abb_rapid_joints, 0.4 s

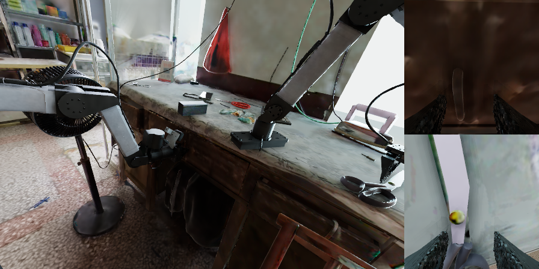R joints -140 112 73 -50 2 -53, -269 -623 275, -3 2 -100, -100 -4 3, 48. L joints -71 188 116 61 -11 -2, 245 -207 87, 49 -85 -18, -86 -50 1, 50. Camera -391 -21 498, 82 -35 -44, -32 -94 15
T_ROB_R: MoveAbsJ [-139.7,112.1,73.1,-50.3,1.7,-52.6], vmax, fine, tool0;
T_ROB_R: g_MoveTo 48.3;
T_ROB_L: MoveAbsJ [-70.8,187.5,116.3,60.8,-11.2,-2.0], vmax, fine, tool0;
T_ROB_L: g_MoveTo 50.5;

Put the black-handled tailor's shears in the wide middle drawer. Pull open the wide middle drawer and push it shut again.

T_ROB_R: MoveAbsJ [-139.1,113.2,71.8,-48.9,-0.1,-51.5], vmax, fine, tool0;
T_ROB_R: g_MoveTo 47.6;
T_ROB_L: MoveAbsJ [-70.1,188.4,119.0,56.3,-11.1,-2.0], vmax, fine, tool0;
T_ROB_L: g_MoveTo 50.2;
